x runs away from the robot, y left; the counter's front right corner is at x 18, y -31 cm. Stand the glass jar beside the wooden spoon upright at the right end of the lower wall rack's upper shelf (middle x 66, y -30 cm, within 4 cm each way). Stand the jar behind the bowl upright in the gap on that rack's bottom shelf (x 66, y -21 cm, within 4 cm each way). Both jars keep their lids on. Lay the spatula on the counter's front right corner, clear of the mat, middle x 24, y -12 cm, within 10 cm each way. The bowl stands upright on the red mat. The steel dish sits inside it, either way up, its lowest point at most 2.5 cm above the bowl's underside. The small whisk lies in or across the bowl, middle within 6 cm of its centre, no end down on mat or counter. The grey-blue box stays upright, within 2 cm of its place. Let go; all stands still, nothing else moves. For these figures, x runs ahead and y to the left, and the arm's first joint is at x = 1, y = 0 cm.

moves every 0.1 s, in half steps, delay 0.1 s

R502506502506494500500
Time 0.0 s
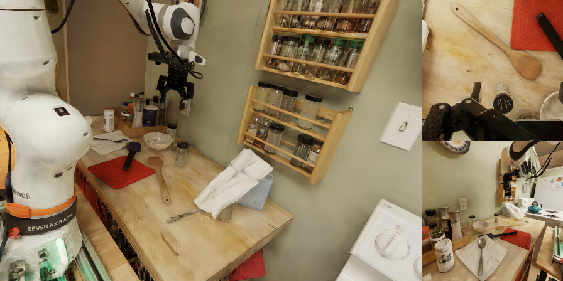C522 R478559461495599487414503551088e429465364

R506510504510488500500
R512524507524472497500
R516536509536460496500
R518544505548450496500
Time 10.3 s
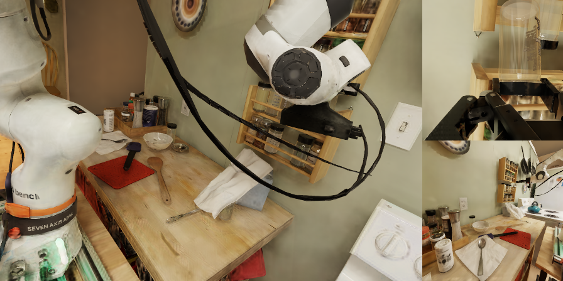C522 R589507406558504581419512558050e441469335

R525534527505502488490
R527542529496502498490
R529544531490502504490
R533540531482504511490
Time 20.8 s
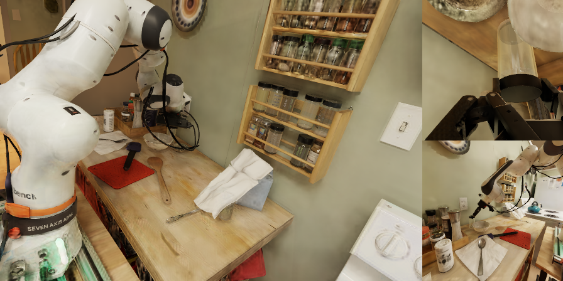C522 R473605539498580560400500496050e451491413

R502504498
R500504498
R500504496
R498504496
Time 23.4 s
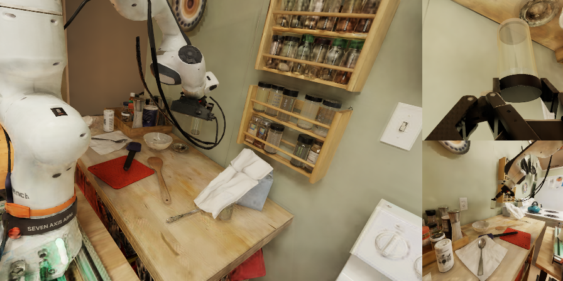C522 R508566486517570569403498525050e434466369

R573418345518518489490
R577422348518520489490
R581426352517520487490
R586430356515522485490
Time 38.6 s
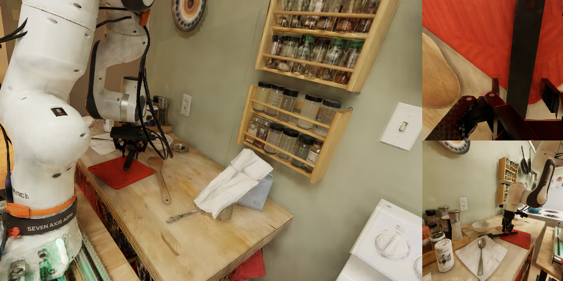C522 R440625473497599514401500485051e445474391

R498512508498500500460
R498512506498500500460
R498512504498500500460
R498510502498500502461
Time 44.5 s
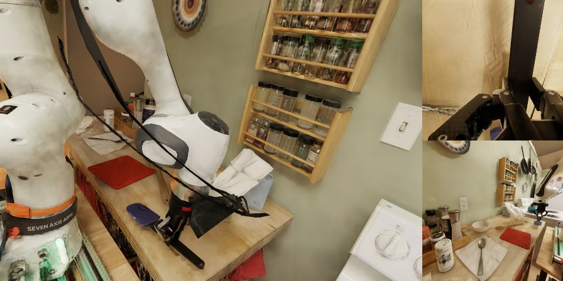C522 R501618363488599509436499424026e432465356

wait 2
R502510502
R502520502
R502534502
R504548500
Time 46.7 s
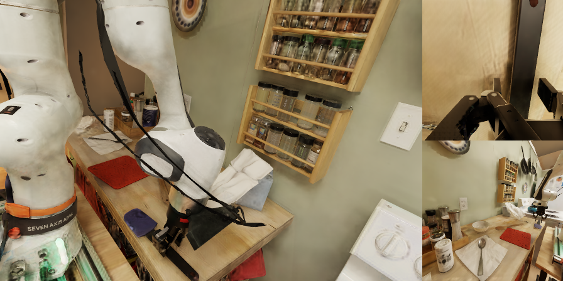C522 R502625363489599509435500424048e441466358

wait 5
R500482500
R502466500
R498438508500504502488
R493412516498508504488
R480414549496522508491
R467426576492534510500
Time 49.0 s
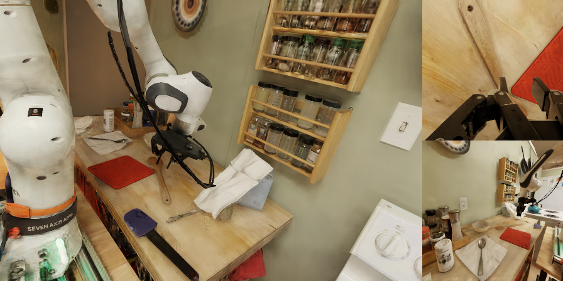C522 R479602438473594522404472505035e427465364

R483522689489566529500
R485526693489568529500
R487530695491568528500
R489532697491568528500
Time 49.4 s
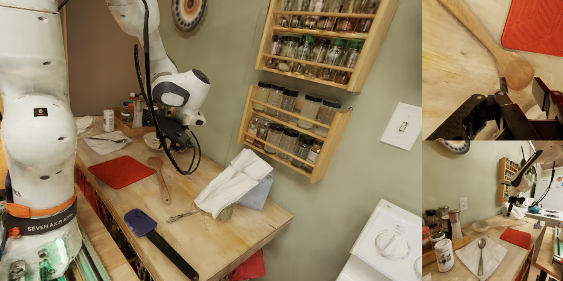C522 R477602465471592528415462536035e439468375

R489532693491566528500
R491532689493564528500
R495530652493552524500
R497530618493540518500
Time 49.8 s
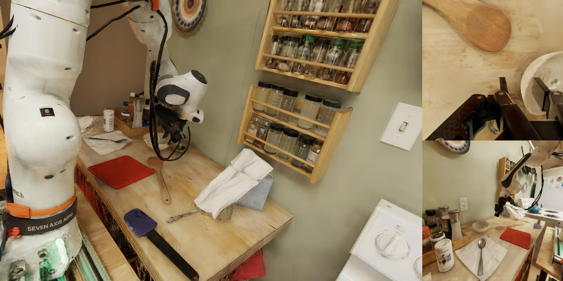C522 R475603491471589536435454560035e449472386

R503528572495524512500
R506522538494514508500
R507520518494508504500
R506516508494506502500
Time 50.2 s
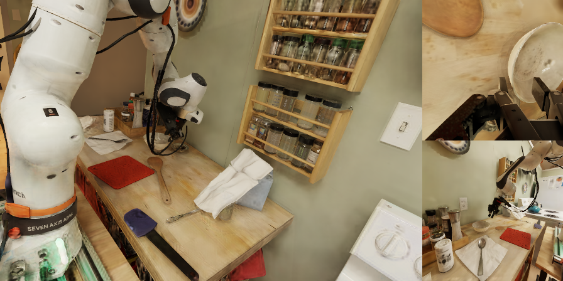C522 R474605500470587538443451566035e453476391

R504514504494504502500
R504514504494502502500
R502514504
R502512502
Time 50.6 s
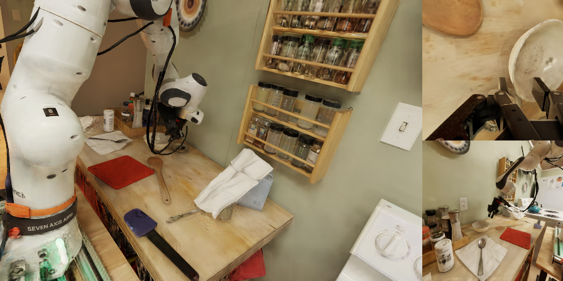C522 R475606500470588537444452567035e454477392

R500506500
R500502500
hold
R500496498
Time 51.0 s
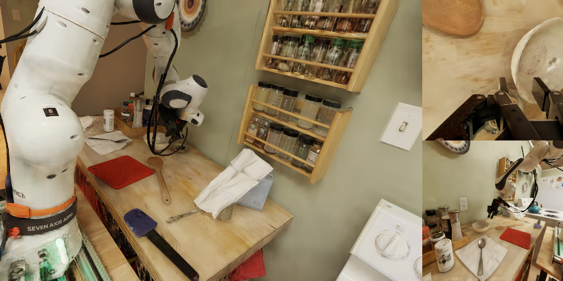C522 R475607501470588537444452568035e455478393

R500496496
R498498496
R498498496
R498498496
R498498496
R500498496
R500496496
R500496496
R500496498
R500496498
R500496498
R494512504
R488528511
R479556521
R469582533
R472584537
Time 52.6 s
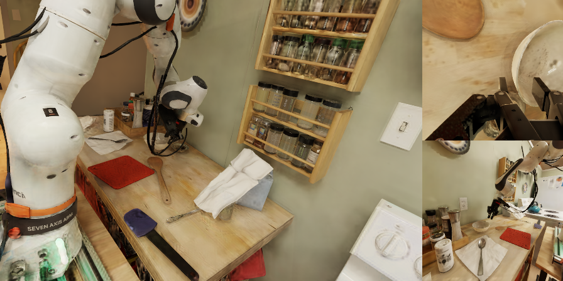C522 R473610500469588536444453568035e457479395

R476576539
R488552535
R495532530
R499520524506502496500
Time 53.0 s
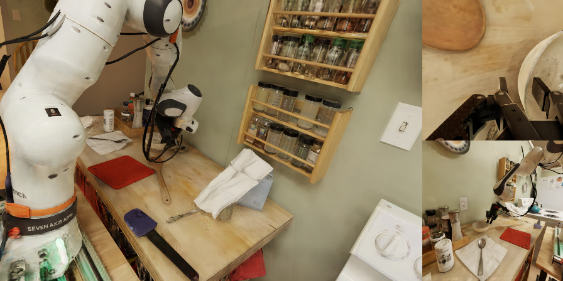C522 R470618503468588535445453569035e459483399

R501514522504500496500
R497514518504500496464
R497514516504500496464
R497514514504500498467
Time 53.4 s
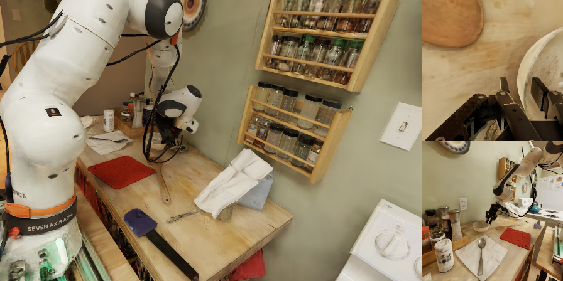C522 R471618504469588536444453568023e460484400

R496512510502500498477
R500508504502500500486
R502508498500502500493
R502508496500502500493
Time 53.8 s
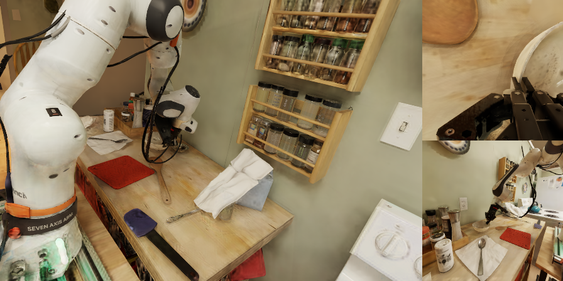C522 R470619506470588537444452567007e460484401

R502508496500502500493
R502508496
R502508496
R502508496
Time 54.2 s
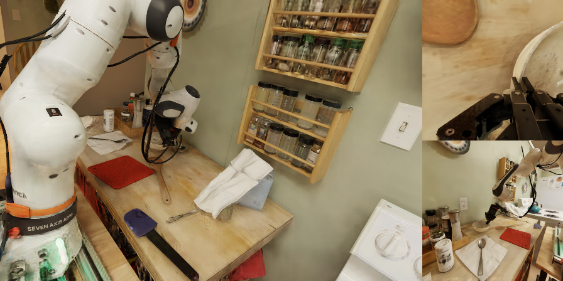C522 R470619506470588537444452568007e460484401

R502508496
R502508496
R502508496
R502508496
R502508496
R502508496
R502492496
R502476496
R499448484498496500493
R495420474498492500493
R485416439498478500493
R478420403498464500493
R467438353498448498493
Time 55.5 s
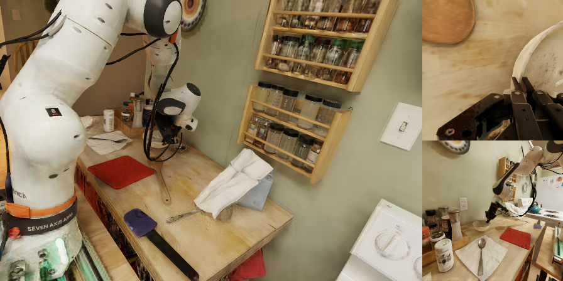C522 R468614503467587535439451563007e458481397

R460454320498438498493
R451462300498430500493
R447466294498428500493
R445466298500428498493
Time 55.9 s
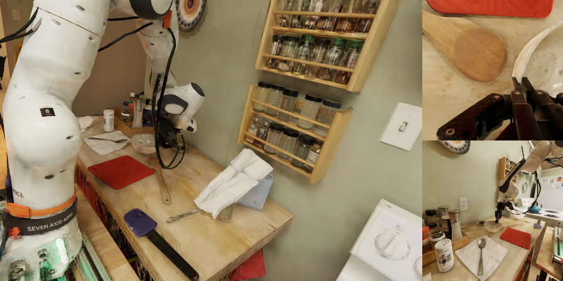C522 R463614479456587522422451539007e453475388

R447466304500430496493
R459466338498444496493
R470466369498458496493
R486466415498476496493
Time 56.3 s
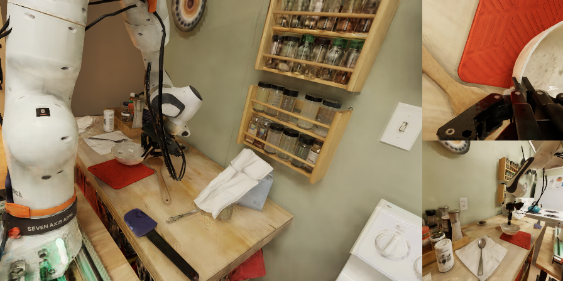C522 R456614457451587509414451513007e446470381

R495466444498486496493
R500468464496492496493
R503470472496496498493
R501470474
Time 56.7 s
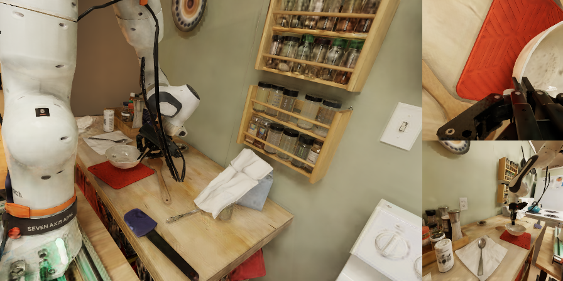C522 R455614453452588507413452509007e443469378

R501470474
R503472478
R503478486
R502484494
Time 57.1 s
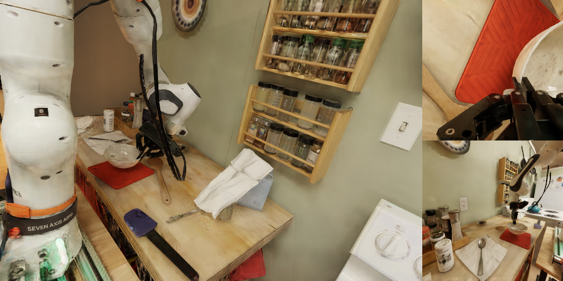C522 R455611450452587505413451508007e440468377

R500492498
hold
R498504504
R498506504
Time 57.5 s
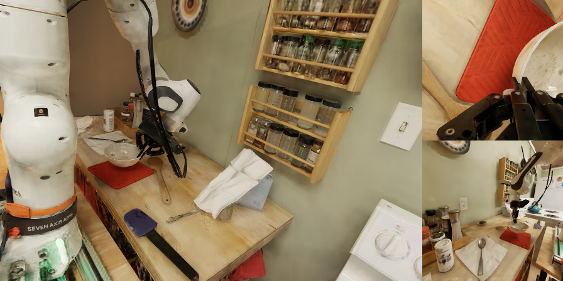C522 R455609449453588505412452509007e438467375

R498506506
R500504506
R500504506
R500504506
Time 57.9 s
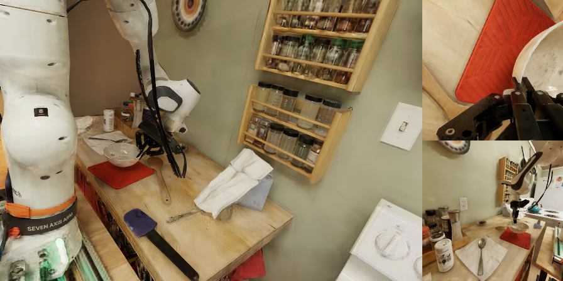C522 R455609449452588505413452509007e438467375

R500504506
R502504506
R502504506
R504502506
R504502506
R504502504
hold
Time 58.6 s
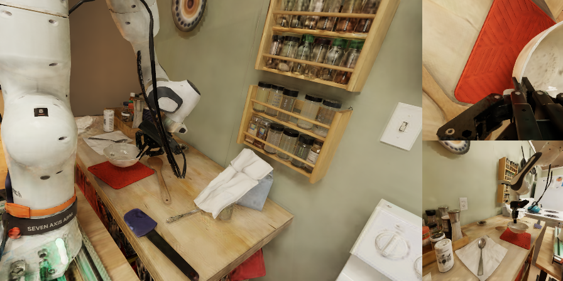C522 R455610450452588505413452509007e439467375

hold
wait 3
R500510498
R500520498
R500534498
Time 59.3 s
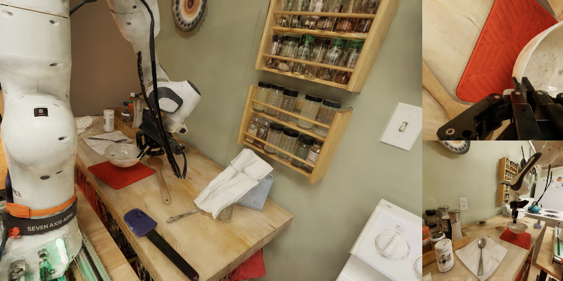C522 R455611450453588505413452509007e440468376

R498546496
R496544496
R494540496
R494526496
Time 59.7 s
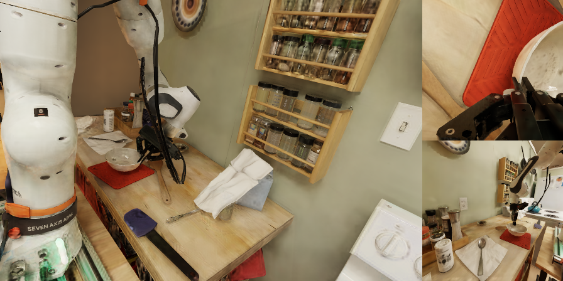C522 R456616450453588505413452511007e444469379

R494514498
R496504500
R496500500
R496500500502496500527
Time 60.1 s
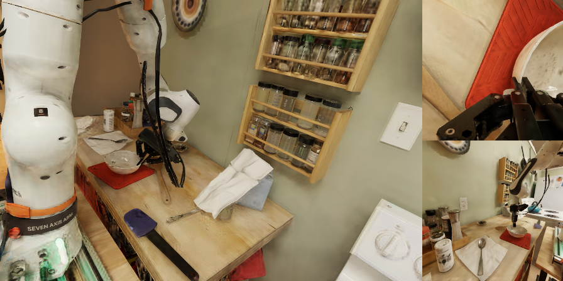C522 R456618450452588505413452511007e446470380

R496500500502496500527
R496500500502496500527
R496500500502498500517
R496502498500500500508
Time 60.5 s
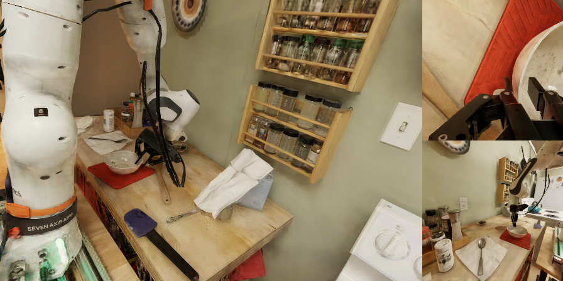C522 R456618450452588505413452508034e445470380

R496502498
R496502498
hold
hold
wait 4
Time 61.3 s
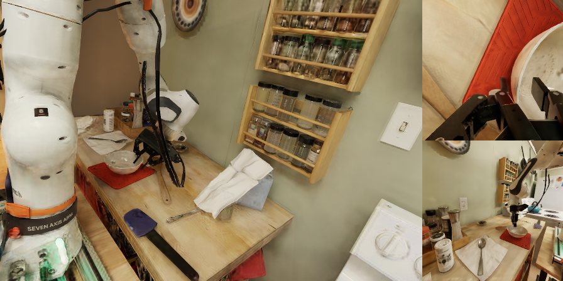C522 R455618449452588504413452508034e445470380

hold
hold
hold
R508484500
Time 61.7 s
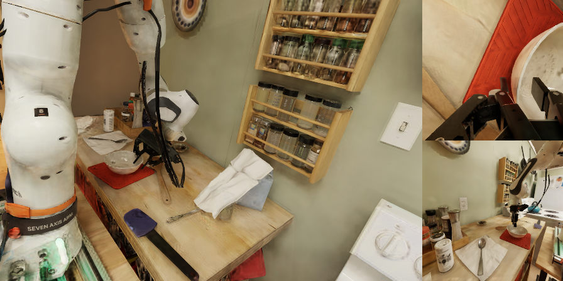C522 R455618450452588505413452509034e445469380

R516470499
R536438506500502498500
R555408514502502498500
R570406545504508492500
R581418570503512486500
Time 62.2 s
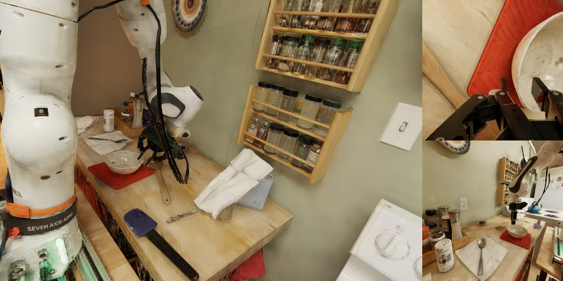C522 R461610454454588509412453510034e443469378

R587444602503518480500
R592466624505520478500
R595494646507524476500
R593516660507524476500
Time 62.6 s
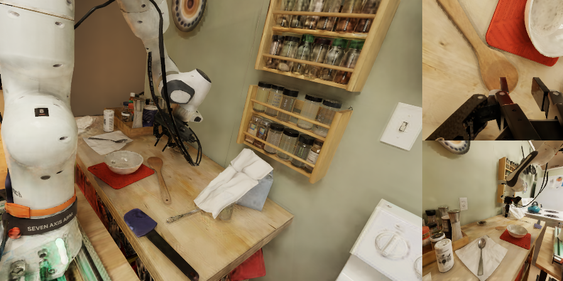C522 R475602470467593518408464518034e445469379

R592536666507526478500
R594546670507526478500
R598554668509526480500
R600560664509526478500
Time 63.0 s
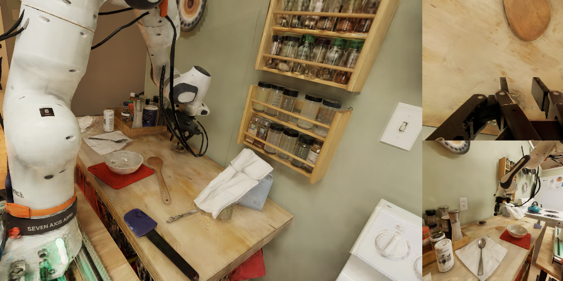C522 R487605494483595526408476530034e453476390

R586554634505520482500
R569546605503516486500
R549530566502508492500
R536516536500504496500
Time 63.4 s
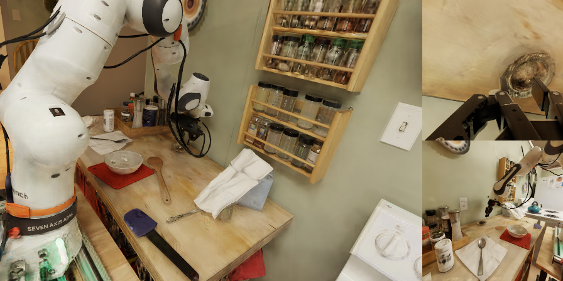C522 R496611510493595531409481537034e460484401

R527508515
R522504505
R518504501
R516504499
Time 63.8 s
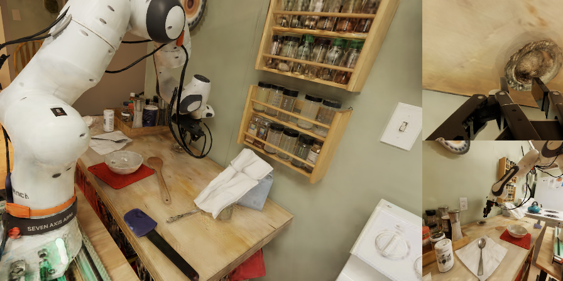C522 R497612513494595532409481538034e461486403

R514506497
R508506498
R504504498
hold
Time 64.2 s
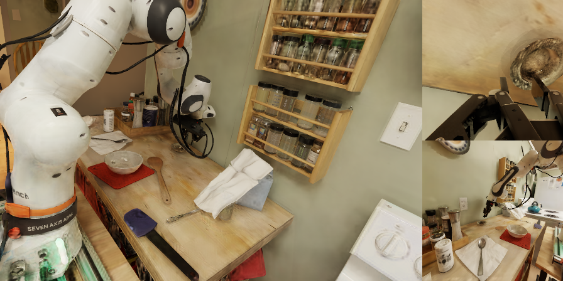C522 R499613513495595531409483538034e462487403

hold
hold
hold
hold
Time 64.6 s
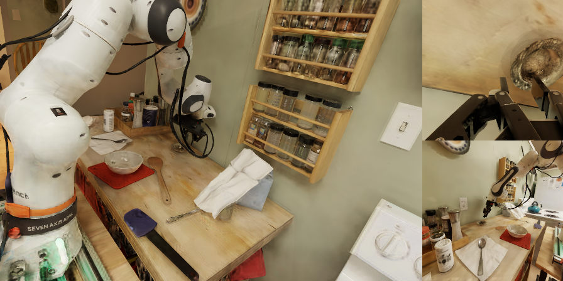C522 R499613513494595531409482538034e462488404

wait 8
R496514504
R492532508
R489558517
R487582527
R488578535
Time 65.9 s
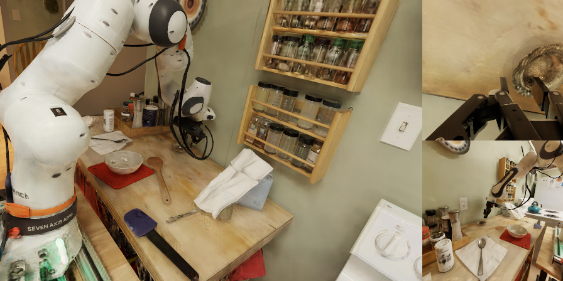C522 R498618512493596529409482538034e463489405

R492568536
R497542532
R503522526504502496500
R501520516
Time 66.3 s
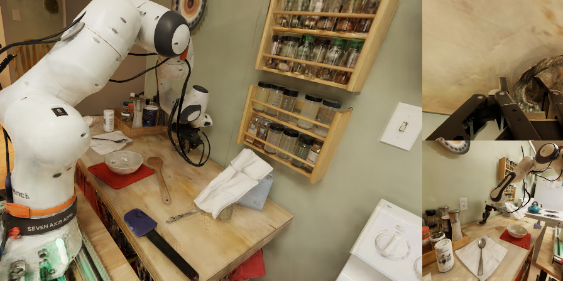C522 R497624515493595530409482538034e465494409

R503516514
R505512514
R505508514
R503506512504502496466
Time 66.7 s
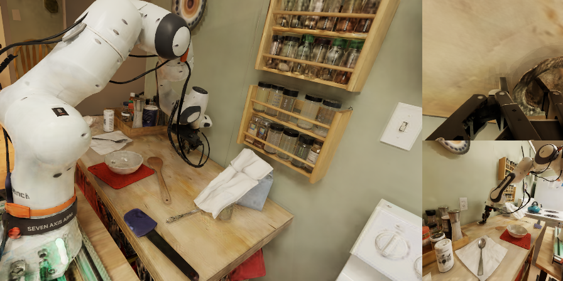C522 R497625515494595530409482538034e465495410

R500504508502500498466
R500502504502500500469
R502500500500500500479
R502502498500500500481
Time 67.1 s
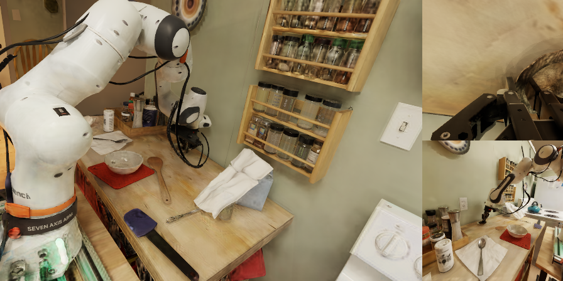C522 R497626517495595531409483538019e465495411

R502502498500500500481
R500502498500500500481
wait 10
R500488498
R500472498
R494438490500496500490
R487404483500492500490
R464392456498478500490
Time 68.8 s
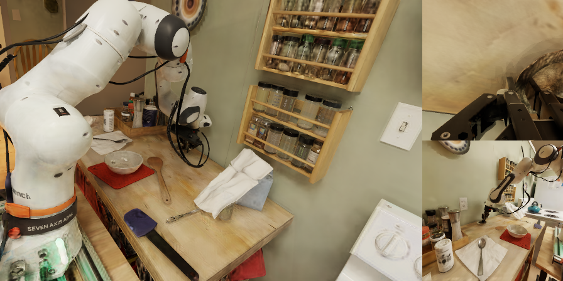C522 R498623517496595532409483538019e464493409

R441392427498466502490
R409408390496450502490
R392422363496438502490
R379434345496430502490
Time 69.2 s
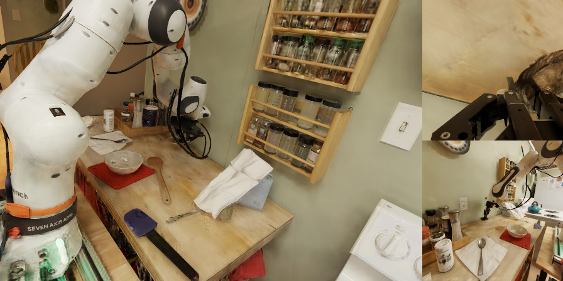C522 R489613509489595530403483519019e460484400

R374442336498426500490
R374452332498424498490
R376460331498424498490
R378470333498424496490
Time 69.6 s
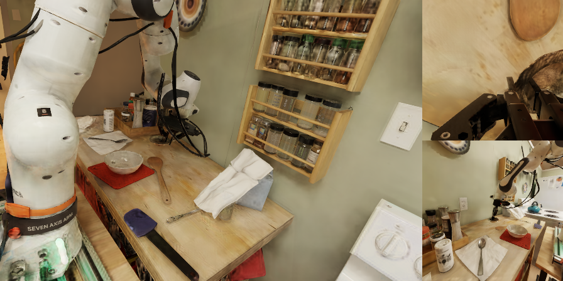C522 R470609489477594524403481483019e452475388

R380478335500424496490
R387484343500426494490
R393488351502428494490
R419486382502444494490
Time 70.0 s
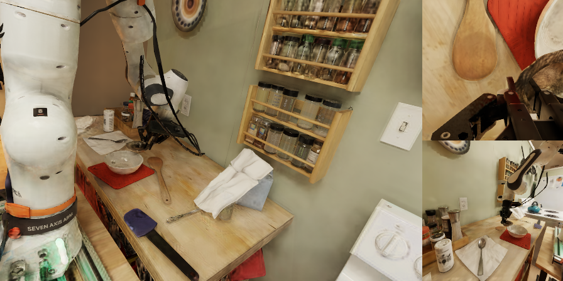C522 R453610467470594513416480449019e439468379

R438484413502458496490
R462480448502474496490
R475480473504484498490
R483480487504490500490
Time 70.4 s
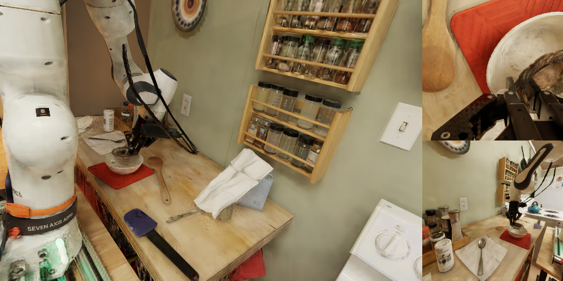C522 R447610457470595508425482437019e431467374

R486480493502492500490
R486482495502494502490
R486482495502494502490
R488484497
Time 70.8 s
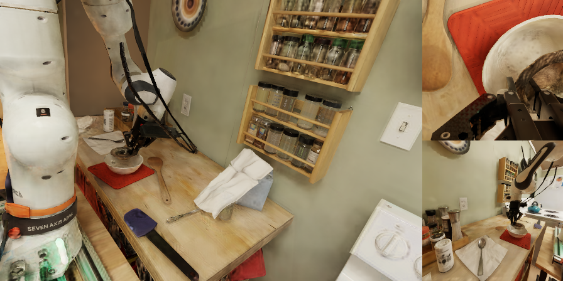C522 R446609456469595508426482435019e429466373

R492488496
R498492496
R500498498
hold
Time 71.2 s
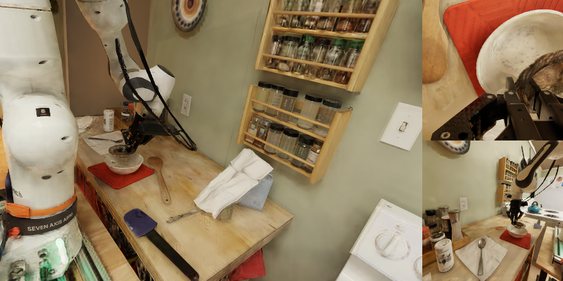C522 R445607456470595508427483434019e426466371

R502504500
R502504502
R502504502
R502502504
R502502504
R500502504
R500502504
R498502504
R498502504
R500516504
R504528504
